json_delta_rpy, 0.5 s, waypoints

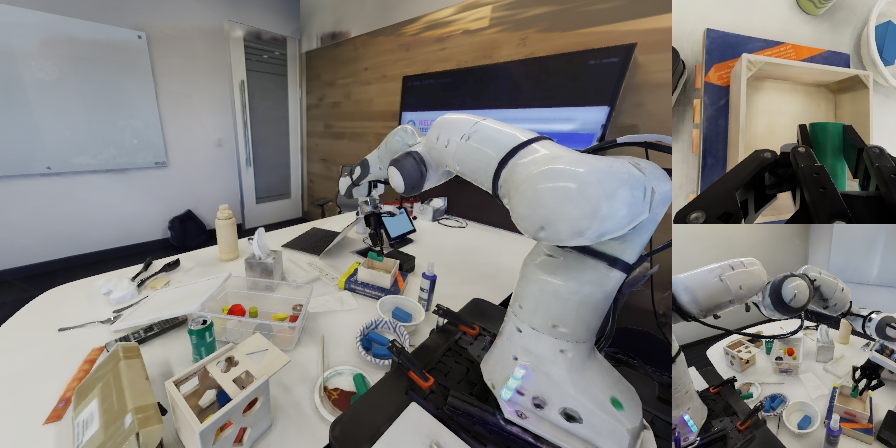R 558 -308 145, -50 15 -85, -34 87 35, 28. Camera -20 493 610, 68 -65 -34, -68 -73 3

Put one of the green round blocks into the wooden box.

{"arm": {"position": {"x": -23.0, "y": 12.0, "z": -29.5}, "rotation": {"roll": -9.0, "pitch": -3.4, "yaw": -0.2}, "grip": 0.00}}
